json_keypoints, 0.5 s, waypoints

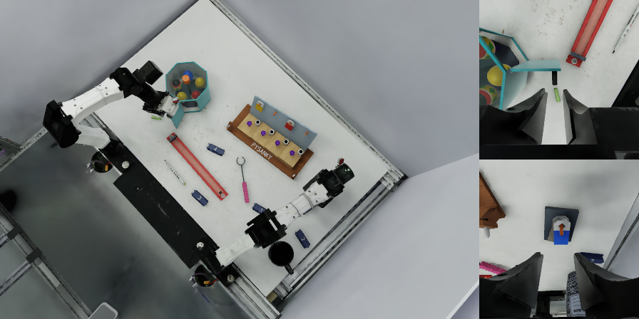R 431 -390 99, 10 -3 -99, -4 -100 3, 44. L 248 229 149, 17 -53 -83, -94 -34 3, 25. Camera 116 -321 1487, 15 16 -98, 72 -70 0
{"right": {"points": [419.7, -386.3, 218.0, 432.7, -357.8, 97.8, 429.9, -422.1, 99.4]}, "left": {"points": [227.8, 292.4, 248.7, 227.0, 221.1, 149.6, 269.5, 236.7, 148.3]}}

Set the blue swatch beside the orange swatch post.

{"right": {"points": [413.0, -393.7, 200.6, 415.9, -360.8, 80.8, 412.9, -425.2, 80.4]}, "left": {"points": [226.8, 291.5, 250.2, 226.2, 221.0, 150.4, 269.1, 236.8, 149.5]}}
